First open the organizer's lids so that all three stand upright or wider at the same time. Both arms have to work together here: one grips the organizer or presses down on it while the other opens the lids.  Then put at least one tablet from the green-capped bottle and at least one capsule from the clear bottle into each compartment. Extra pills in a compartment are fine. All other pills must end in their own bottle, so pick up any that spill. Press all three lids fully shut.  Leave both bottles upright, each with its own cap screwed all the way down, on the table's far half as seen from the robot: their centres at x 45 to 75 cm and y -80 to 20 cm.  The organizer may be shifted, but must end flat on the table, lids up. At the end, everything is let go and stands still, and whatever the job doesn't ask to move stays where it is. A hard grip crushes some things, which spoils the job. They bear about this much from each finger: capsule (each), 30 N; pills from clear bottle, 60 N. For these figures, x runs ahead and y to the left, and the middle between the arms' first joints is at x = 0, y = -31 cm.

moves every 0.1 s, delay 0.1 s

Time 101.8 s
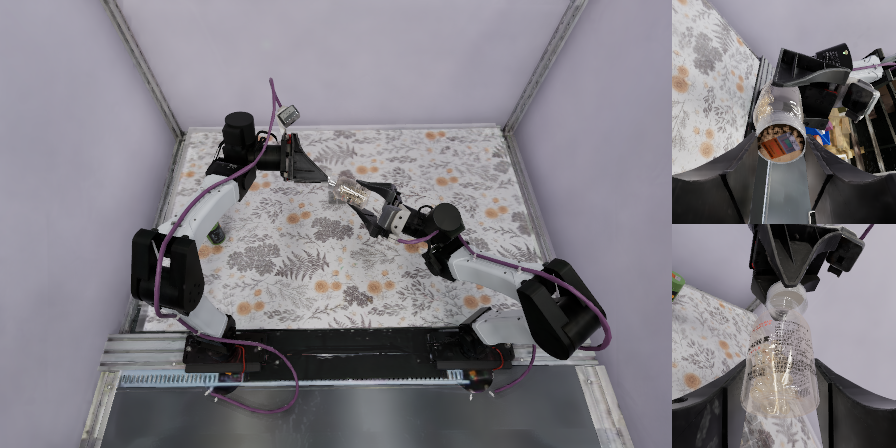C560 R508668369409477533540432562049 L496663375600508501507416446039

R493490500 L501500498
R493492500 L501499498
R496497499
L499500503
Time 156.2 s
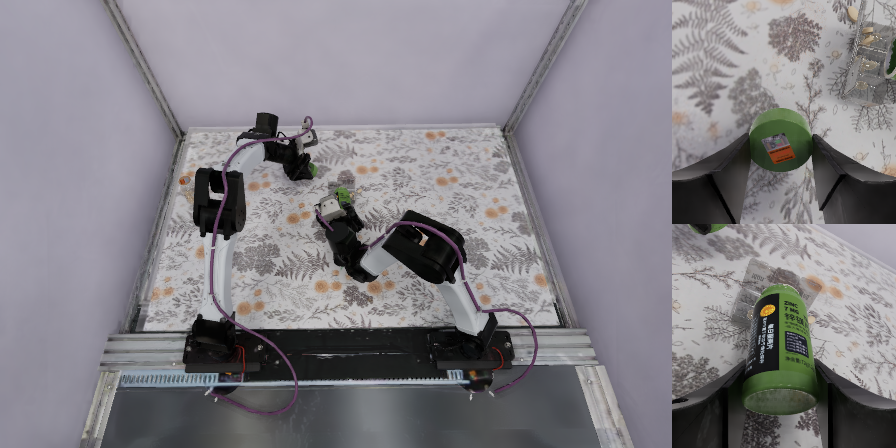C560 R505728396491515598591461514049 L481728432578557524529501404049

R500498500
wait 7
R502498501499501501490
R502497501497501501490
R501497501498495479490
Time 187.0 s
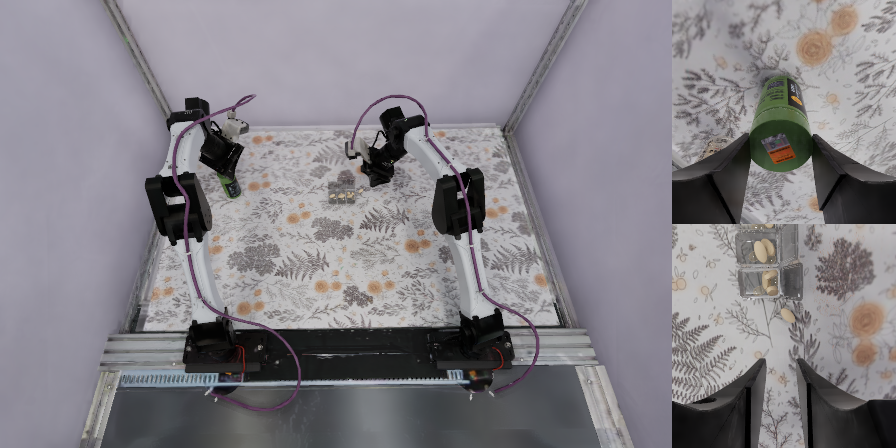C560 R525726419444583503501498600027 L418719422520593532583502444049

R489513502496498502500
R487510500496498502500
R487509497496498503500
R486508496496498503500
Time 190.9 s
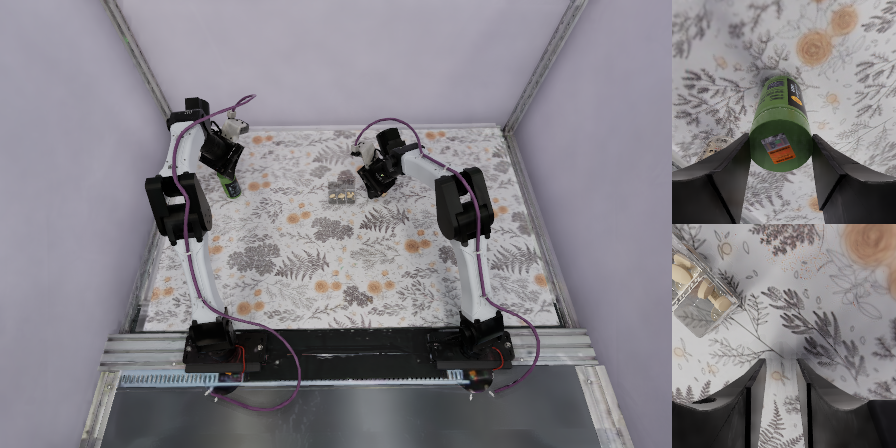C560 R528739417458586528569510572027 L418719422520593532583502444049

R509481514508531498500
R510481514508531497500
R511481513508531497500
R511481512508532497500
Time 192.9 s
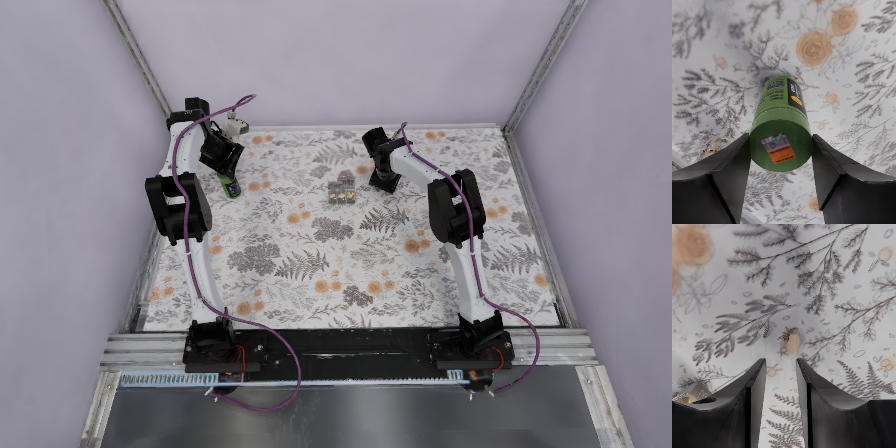C560 R537736418517590540587505451027 L418719422520593532583502444049

R509495505505505493500
R508495506505504493500
R508495507505503493500
R508495507504502493500
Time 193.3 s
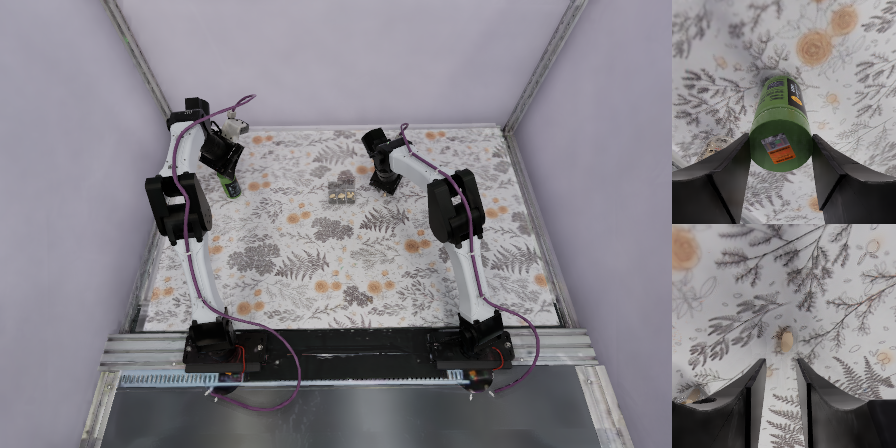C560 R537736417520590540585504447027 L418719422520593532583502444049

R506495506504502494500
R505496505503501496500
R504499503
R502501501
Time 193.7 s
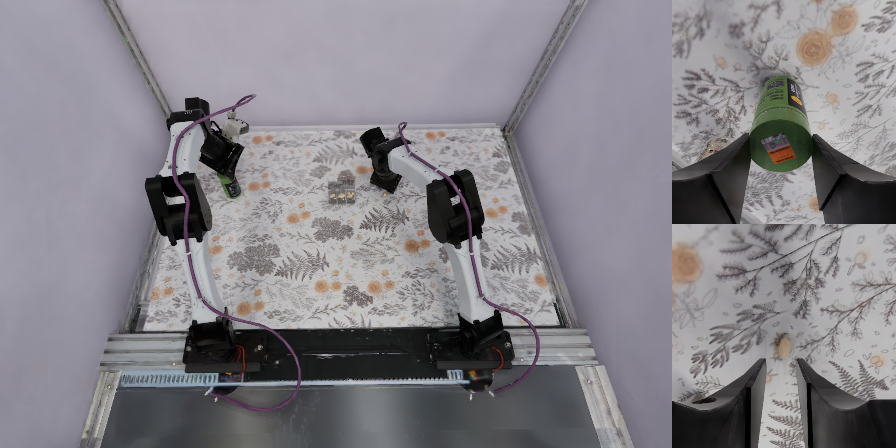C560 R539735418525587542584502446027 L418719422520593532583502444049

hold
hold
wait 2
R501506500500501501500
R501509500
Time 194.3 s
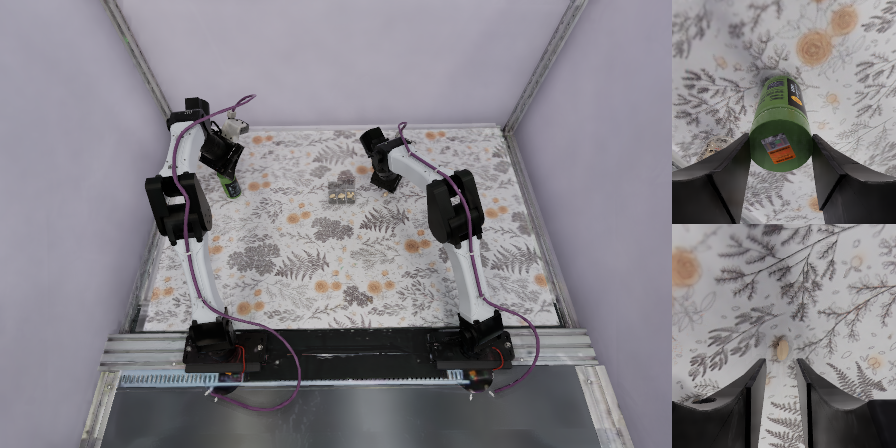C560 R539735419526587543584501446027 L418719422520593532583502444049

R502511500499502500500
R504514498
R505516497498503500500
R505512497
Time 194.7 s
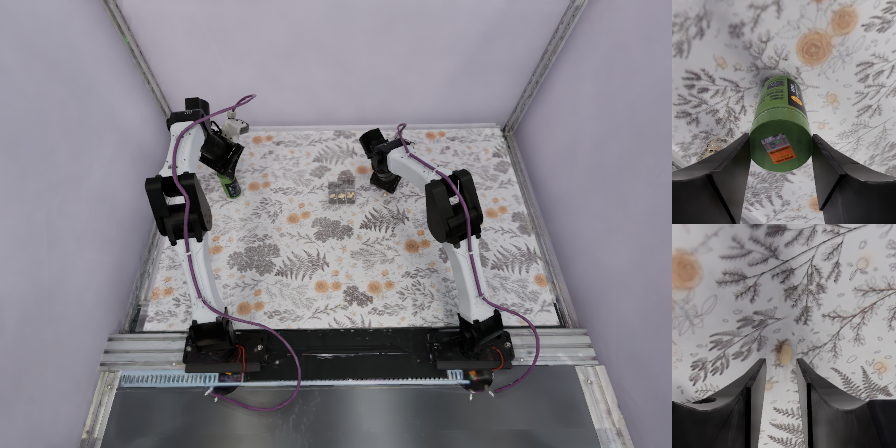C560 R539737419526587543584502446027 L418719422520593532583502444049

R505510497499503500500
R506511496
R506511495
R506510495
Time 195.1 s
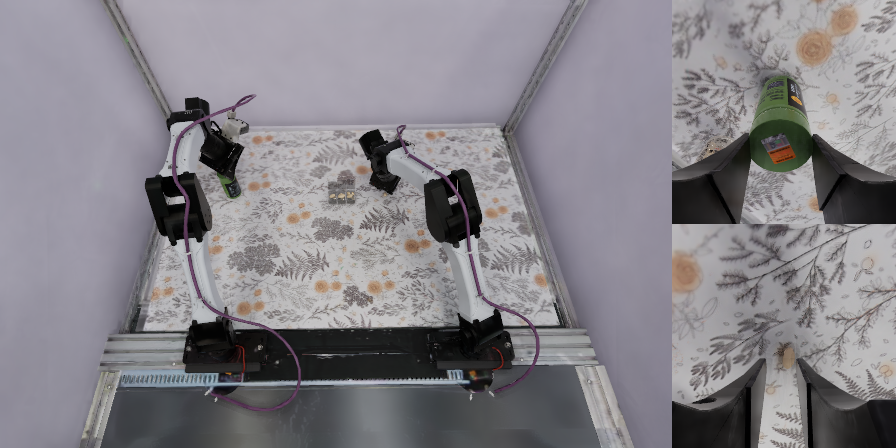C560 R539738420526586543583503445027 L418719422520593532583502444049

R506509494
R506509494
R506509494
R506509494
R505507495
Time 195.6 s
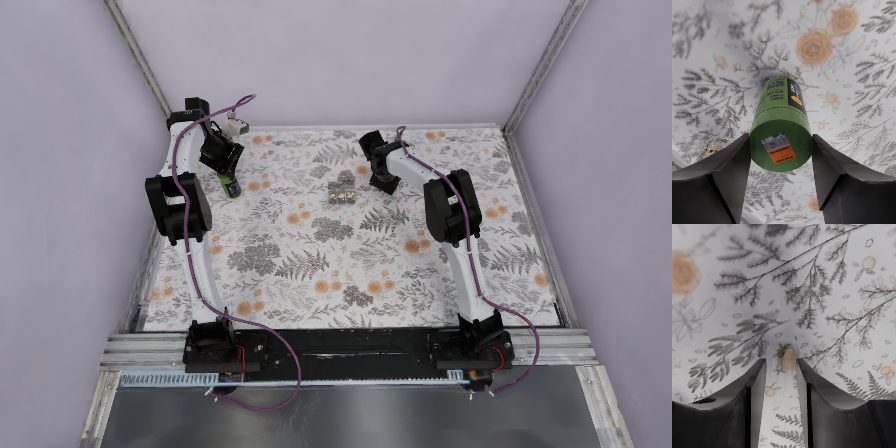C560 R539739419526587543583502445027 L418719422520593532583502444049

R503504498
R502501500
hold
hold
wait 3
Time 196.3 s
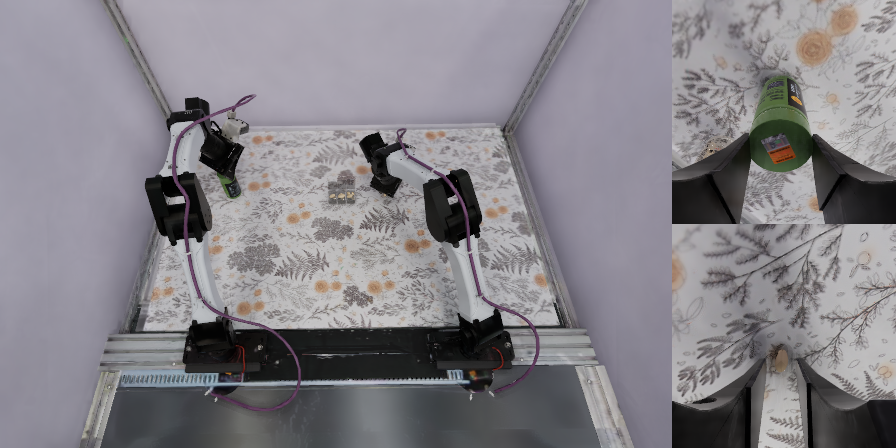C560 R540740419527587541583501444027 L418719422520593532583502444049

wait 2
R500500500500500500495
R500500500500500500495
R500495500501500500492
R500489500501500500492
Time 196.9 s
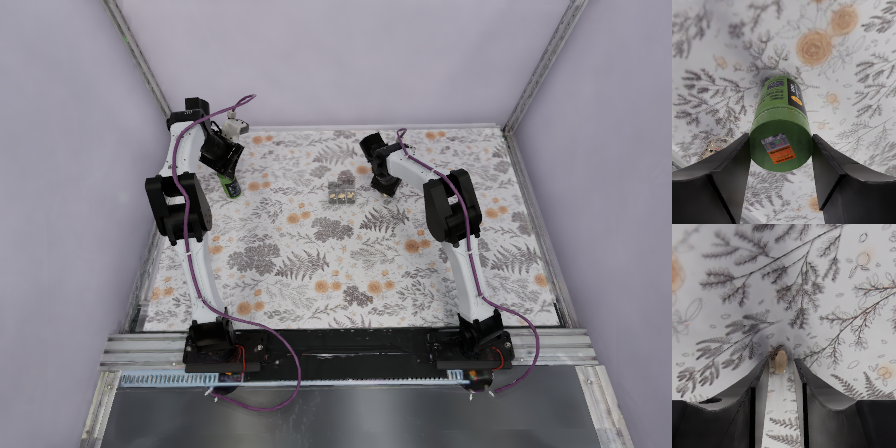C560 R540740419527587541583501444022 L418719422520593532583502444049

R500481500501500500492
R500473500501500501493
R499473500501500501494
R498473503502500501495
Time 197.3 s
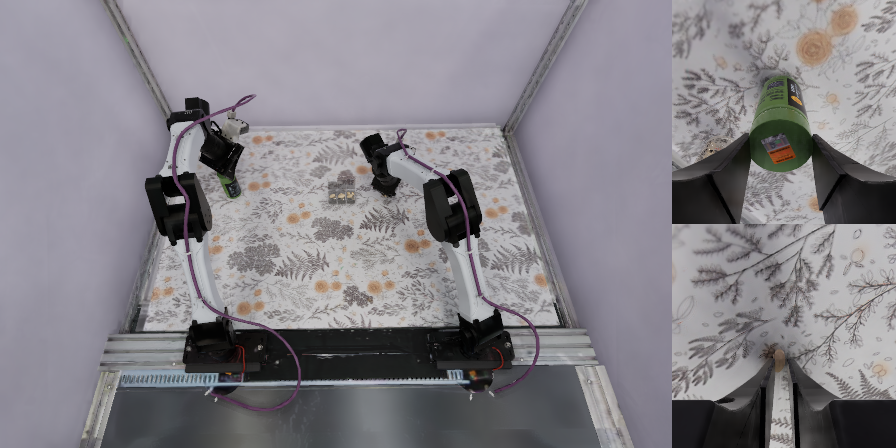C560 R541740417528587539583499444011 L418719422520593532583502444049

R496473507504500502500
R496474507504500502500
R496475507504500502500
R496476508505500502500
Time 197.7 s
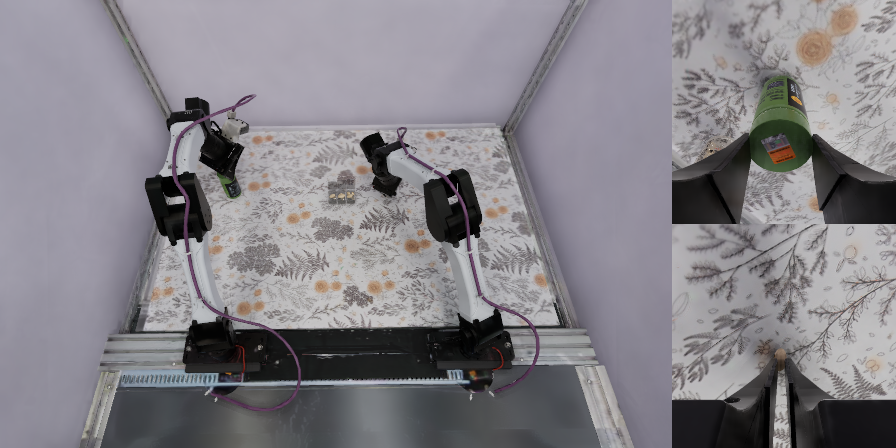C560 R541739417529588538583497444009 L418719422520593532583502444049

R496478508505500503500
R497483504504500502500
R498486503503500502500
R498489503
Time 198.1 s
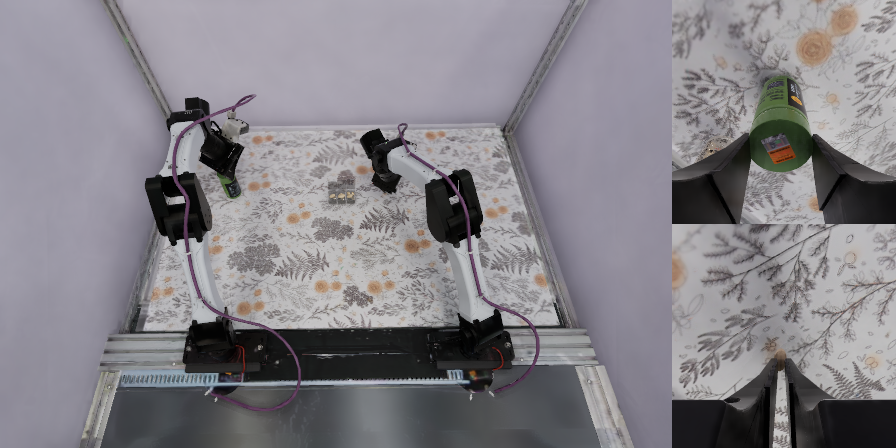C560 R540736418528587540583500444009 L418719422520593532583502444049

R499495502
hold
R500503499
R500503499
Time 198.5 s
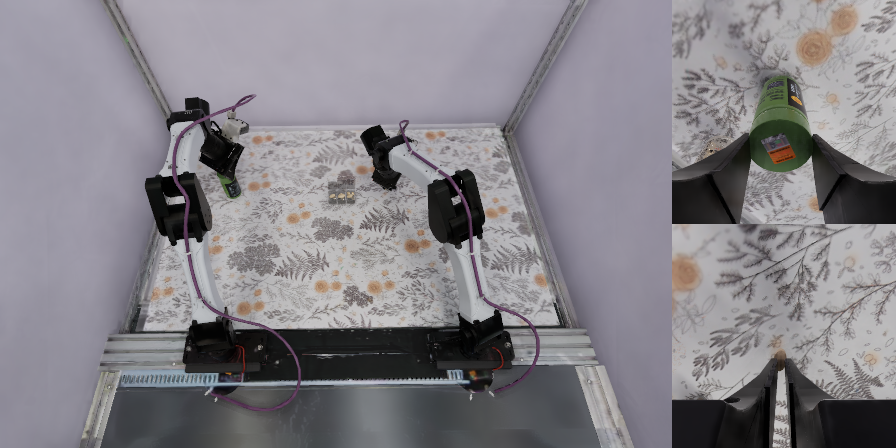C560 R540733419527587542583502444009 L418719422520593532583502444049

R500503499
R500503499
R500503499
R500503499
R499503499
R499503499
R499503499
R485501496501494499500
R470499493502487499500
R464498492503485499500
R454497489503480498500
R451494488504478498500
R458492491504480498500
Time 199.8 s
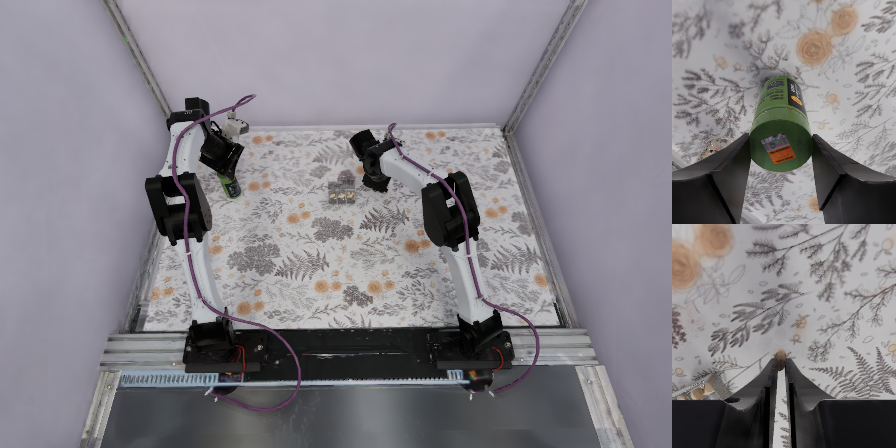C560 R531733417522585547589502454009 L418719422520593532583502444049

R458492491505480498500
R457491492505479498500
R461493492505480498500
R458493492505479498500
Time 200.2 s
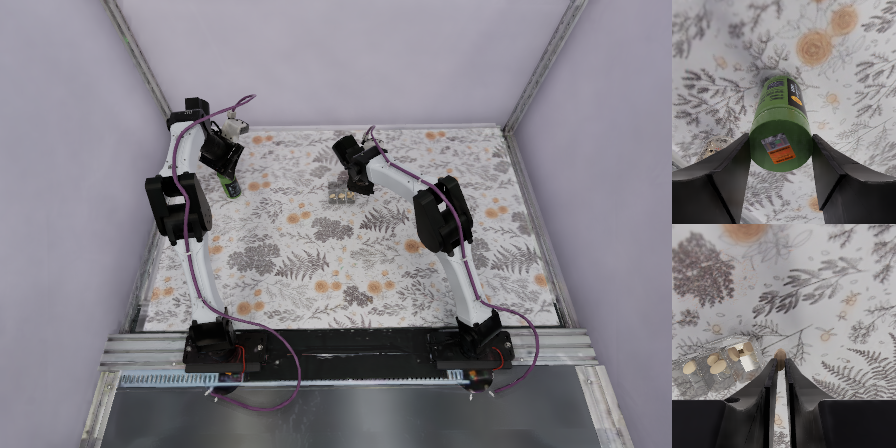C560 R518731414514583554596502471009 L418719422520593532583502444049

R459494494505480499500
R461494495504481499500
R468495497504485500500
R471497500503488500500
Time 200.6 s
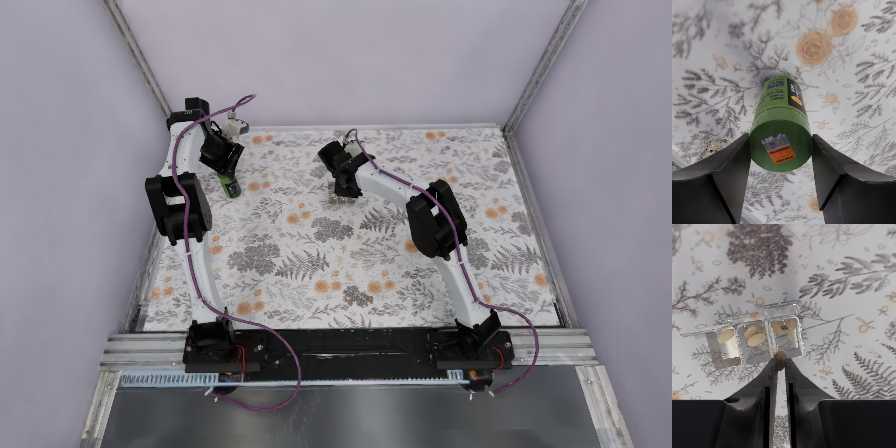C560 R509730411507581558599501487009 L418719422520593532583502444049

R473497504503490501500
R473499505503491501500
R475504504502491500500
R477512501500492499500
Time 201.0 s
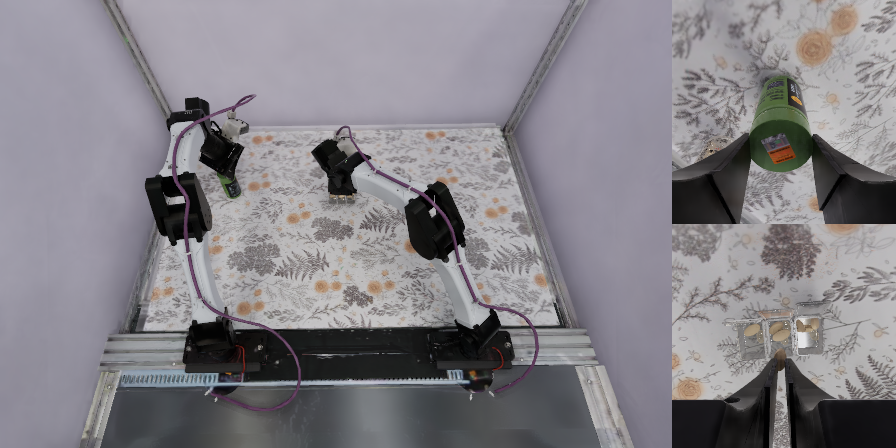C560 R503726412502579561600503494009 L418719422520593532583502444049

R481517502499493498500
R483519504499495499500
R486518505499496499500
R487517505499496499500
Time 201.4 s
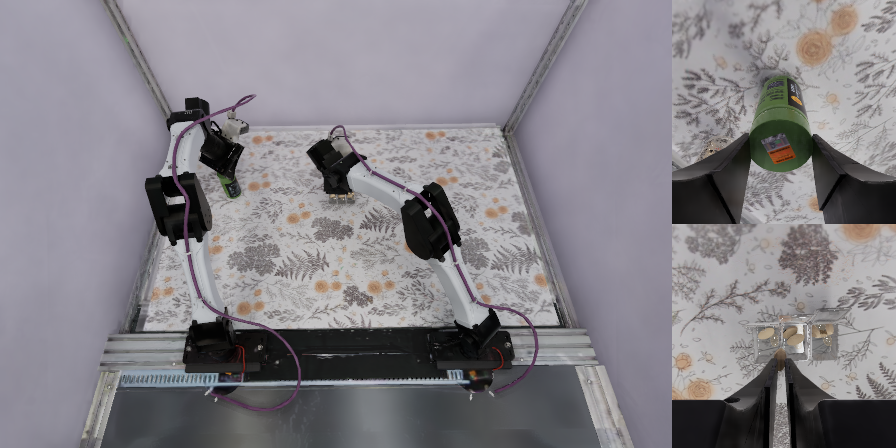C560 R500727413500578562600502497009 L418719422520593532583502444049

R489516503499496499500
R490515501498496499500
R491514499498496499500
R491514499498496499500
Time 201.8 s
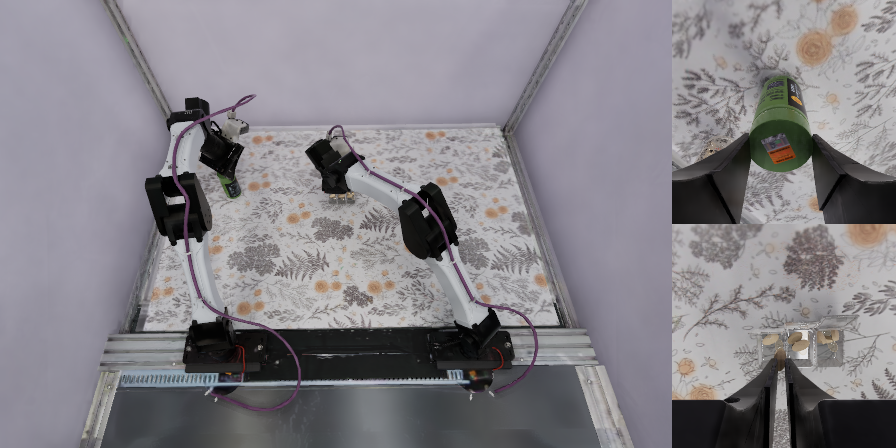C560 R499727415500578563600503497009 L418719422520593532583502444049

R492514499498496498500
R493514499498496498500
R494514498498497499500
R495509497
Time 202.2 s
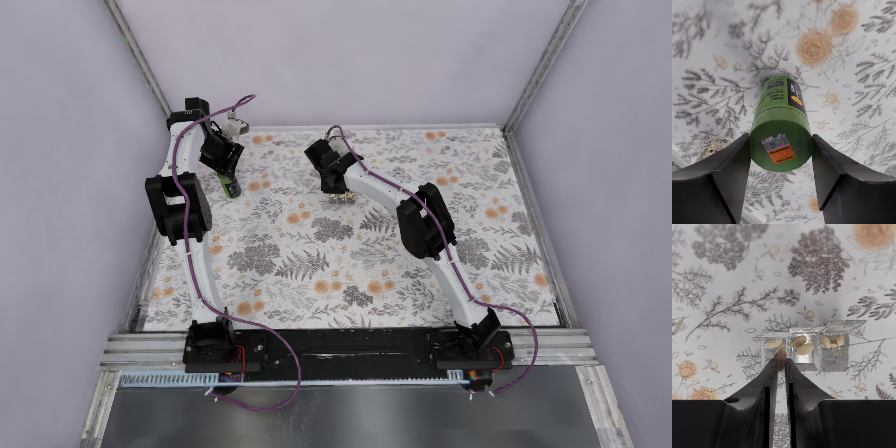C560 R498729415499578562600502499009 L418719422520593532583502444049

R496503498
R497500499
R499499501
hold
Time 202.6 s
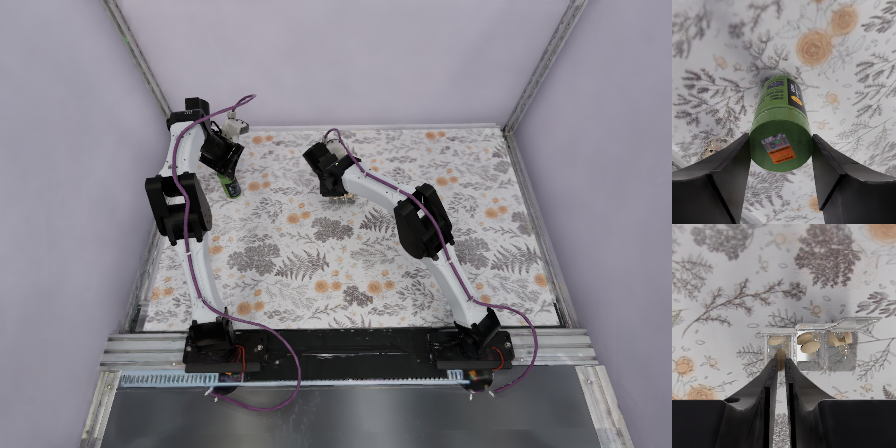C560 R497731414499579561600501500009 L418719422520593532583502444049

hold
hold
hold
hold
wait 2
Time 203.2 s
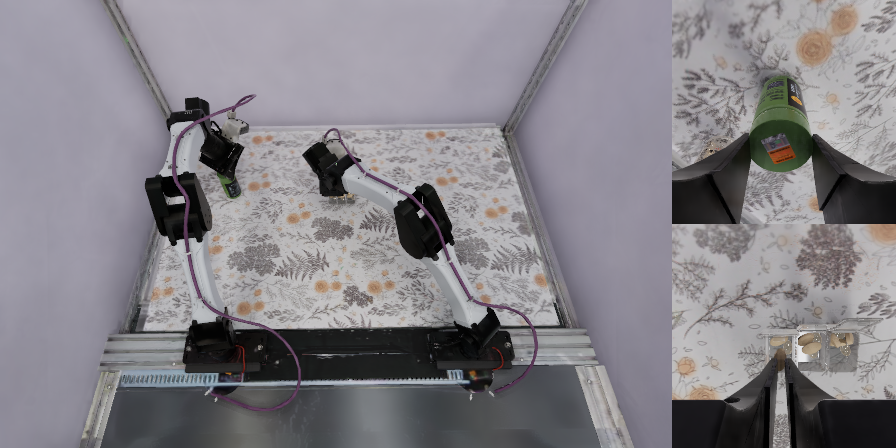C560 R497731414498579561600502501009 L418719422520593532583502444049

R501505500
R501511499
R501514499
R502517497
R503516496
R503514496498500498500
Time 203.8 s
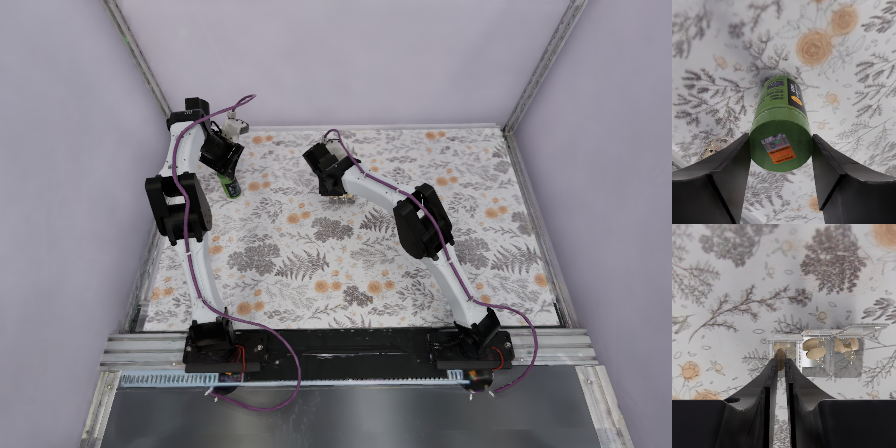C560 R496732415497578563600504501009 L418719422520593532583502444049

R504514495498500497507
R504514495497500497507
R504513495498500497506
R504512495498500497500
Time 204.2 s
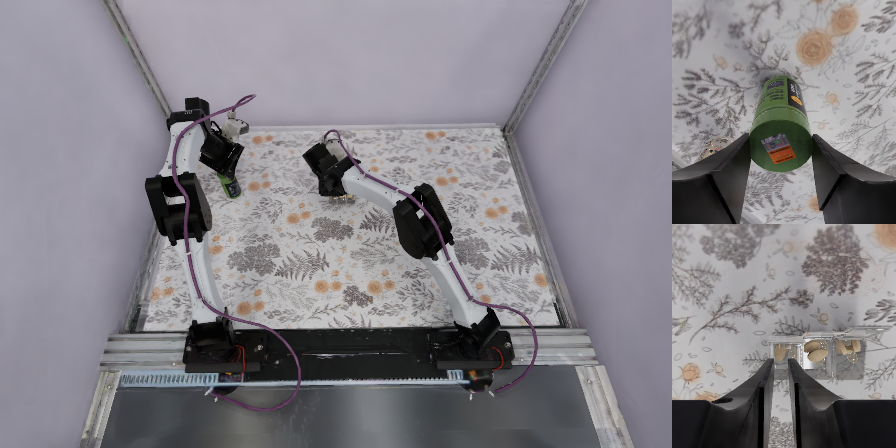C560 R496732415497578563600504501015 L418719422520593532583502444049

R504510495498500498500
R503507496
R502496498
R500485499
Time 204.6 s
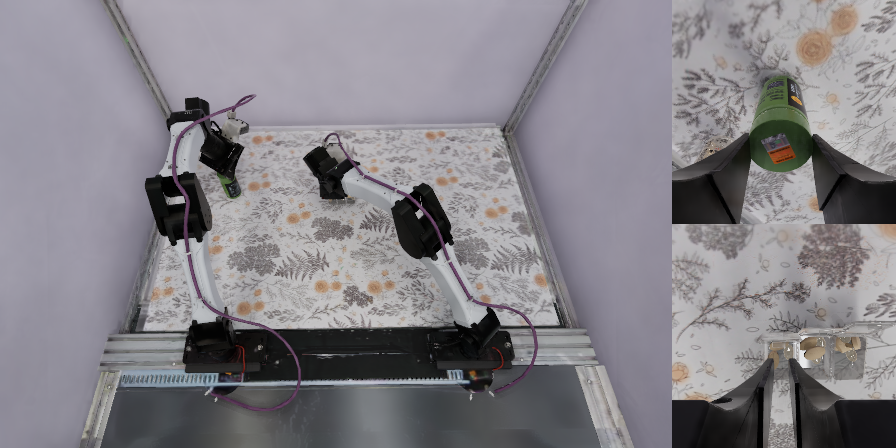C560 R497735414498579561600502501015 L418719422520593532583502444049

R500472492
R500460485
R498459487
R499460491
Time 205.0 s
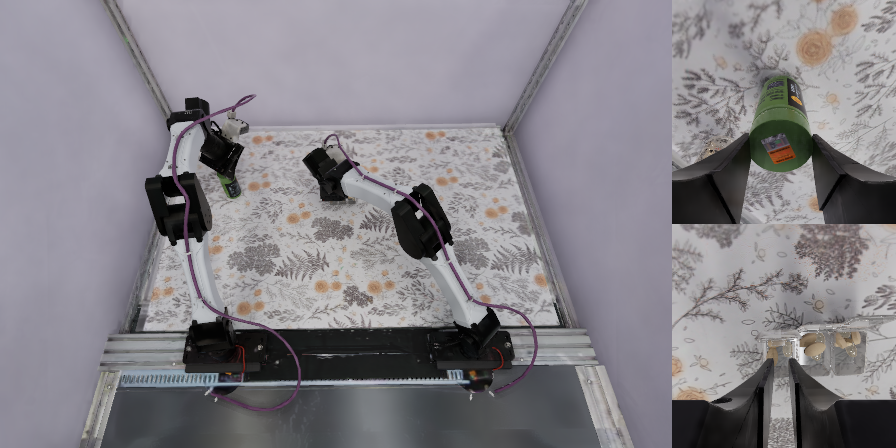C560 R498735412500581559600499501015 L418719422520593532583502444049

R499462497504502503500
R501465502504503503500
R502467503504503503500
R501466504504503503500
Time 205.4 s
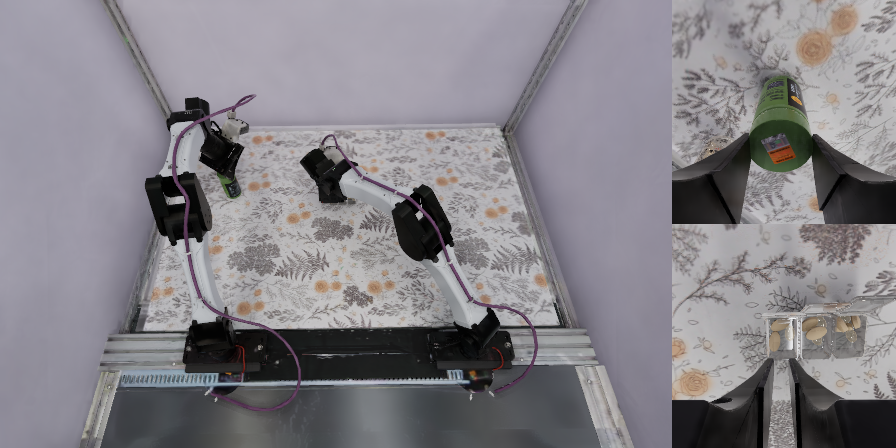C560 R497734409500582558600498503015 L418719422520593532583502444049

R499467506505502504500
R498471507505502504500
R499483505504501503500
R501497503
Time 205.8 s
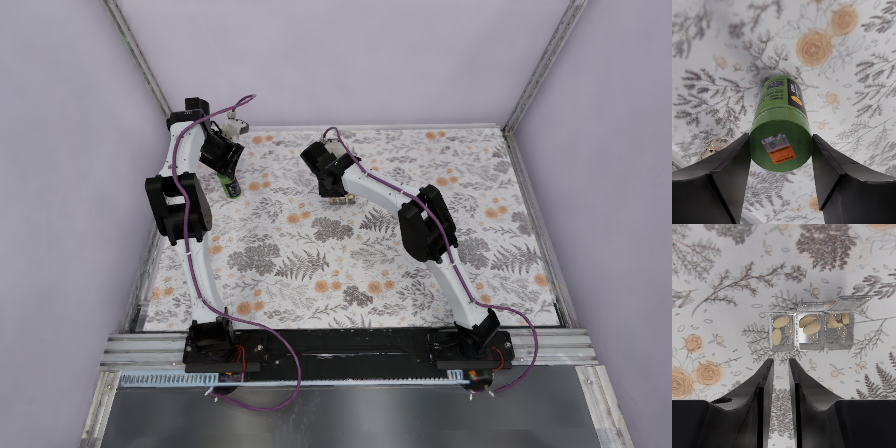C560 R497725410498579561600502501015 L418719422520593532583502444049

R502507501
R501511500
R501510500
R500510499
R501510499
R500510499
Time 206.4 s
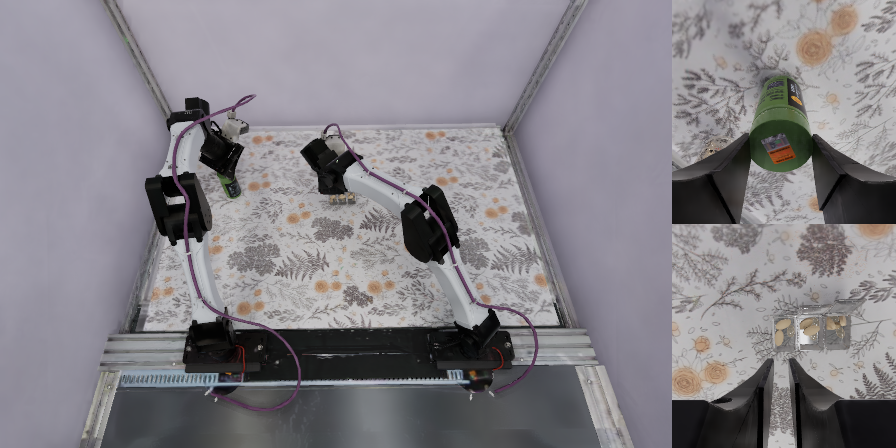C560 R496722410497578562600503501015 L418719422520593532583502444049

R501510499
R502510498
R502510498
R501509498
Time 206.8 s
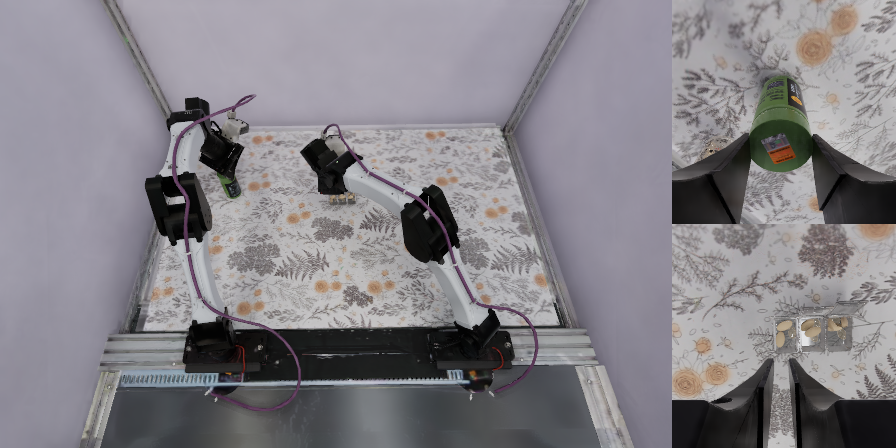C560 R496723410497578562600503501015 L418719422520593532583502444049

R500506499
R500504499
R500503500
hold
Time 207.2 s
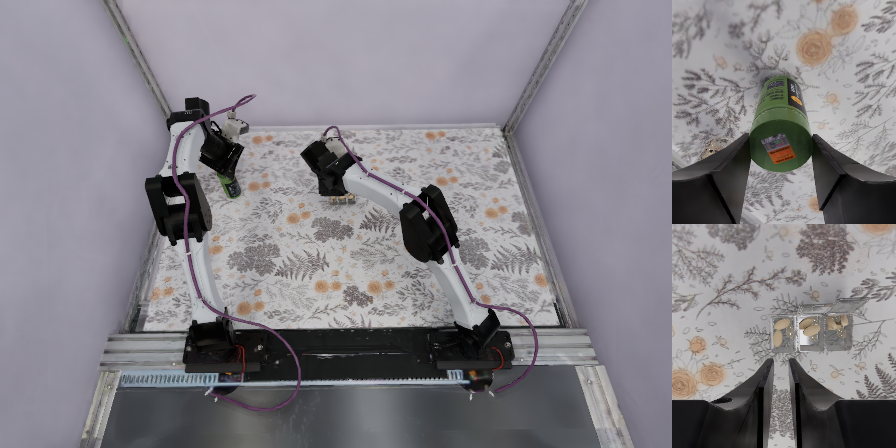C560 R497725410498579562600502501015 L418719422520593532583502444049

hold
hold
hold
hold
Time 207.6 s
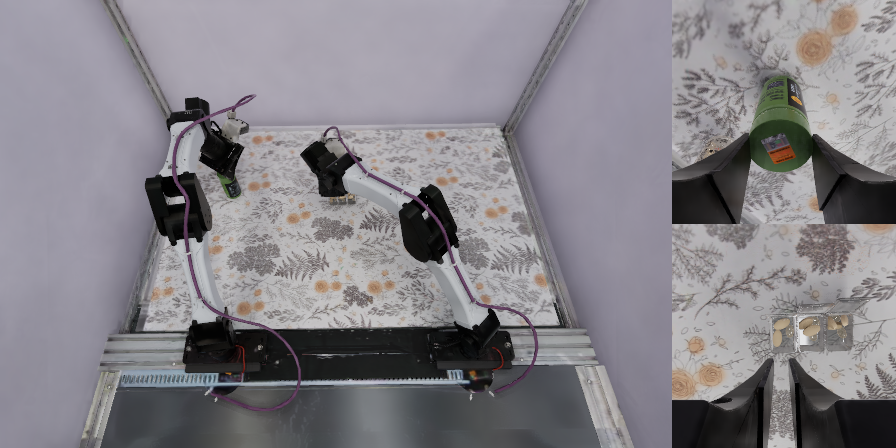C560 R497725410498579561600502501015 L418719422520593532583502444049

hold
R503495502501495504506 L500500500500500500517
R506492503503490507506 L500500500500500500517
R509488503504485511510 L500499500500500500529
R507470508508483516506 L500493505503500500515
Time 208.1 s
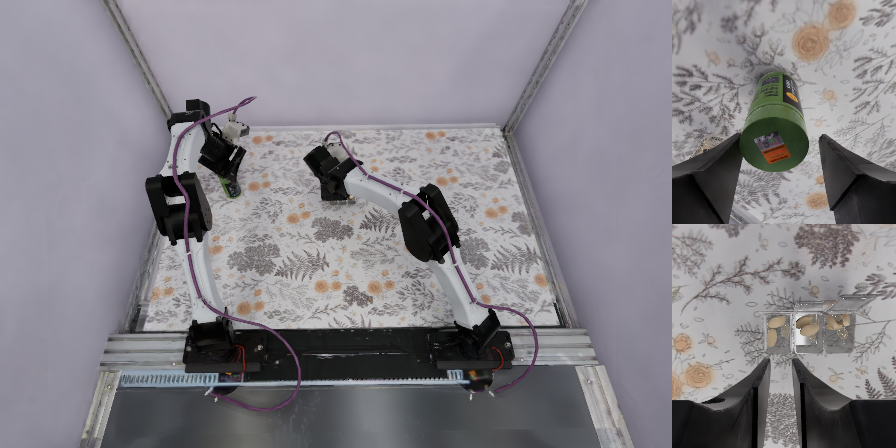C560 R500731408497581559600501504021 L418721420520594529583500444065

R499453515512481521510 L499479510506500500510
R494448516514479523507 L499471510506500500500
R493454513514478522511 L499458511507500500500
R495462510512477520506 L500448512507500500500
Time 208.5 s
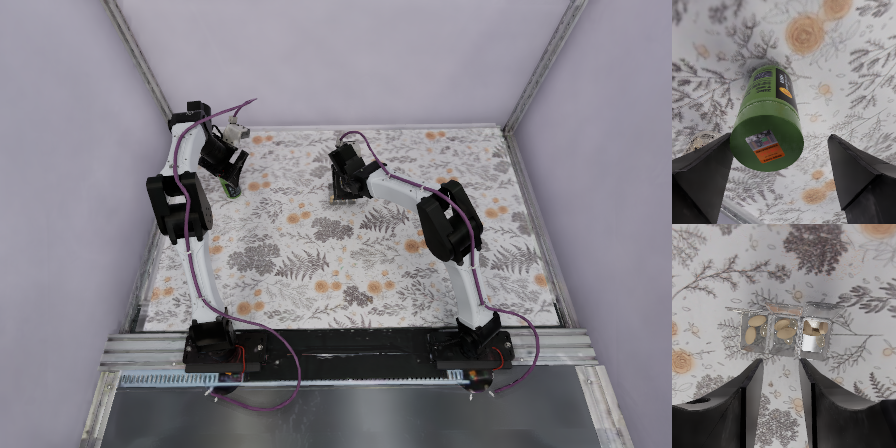C560 R505728410479577560598513517033 L418720419520594526583498444077

R496467508511477520510 L514455508509505494500
R496465508512476520506 L528466503510510489500
R497464506513476520510 L539478496511515483500
R496461505514476520506 L545472499515517480500
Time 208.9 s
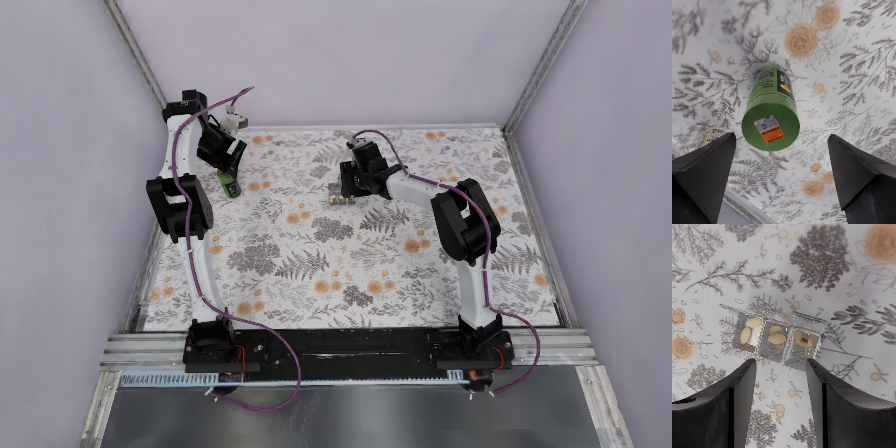C560 R509728412459571557591526533044 L420715419525593527581495442078

R496459505514475520510 L549459507522518478500
R497460504514475520507 L551452514527519477500
R498461503514475520511 L552454515527519477496
R499464501513475520507 L552457514527520476500
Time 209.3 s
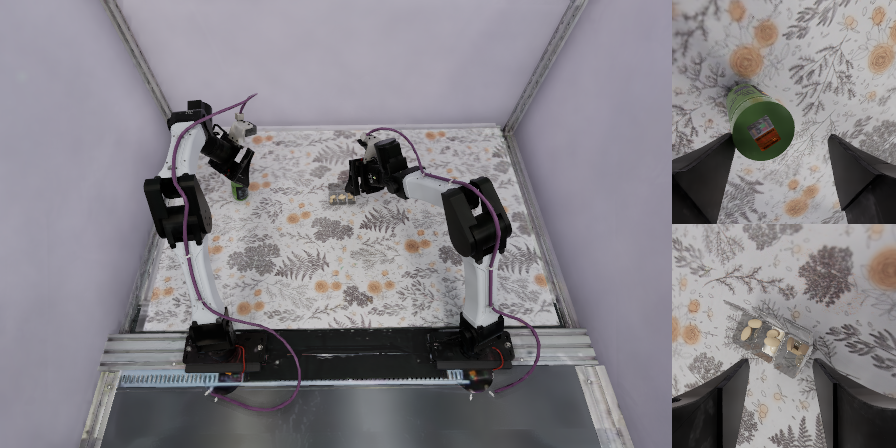C560 R513726415440560553580536548056 L432715415544586526571484432077

R499466499513474519510 L552461513526520476500
R500469498513474519506 L551463511526520476500
R501476496512474518510 L551463511526519476500
R502484495510474518506 L550462511527519475500
